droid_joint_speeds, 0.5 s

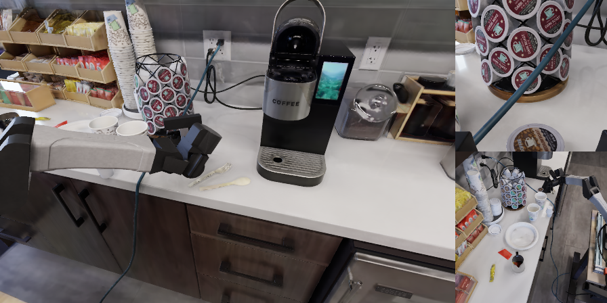R joints -41 161 136 -15 -73 -38, 562 -279 46, 79 58 -19, 59 -81 -1, 32. Camera 70 -580 453, 77 24 -59, 30 -95 0

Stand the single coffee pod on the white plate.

[-0.03, 0.02, 0.12, -0.25, -0.04, -0.15, 0.65]
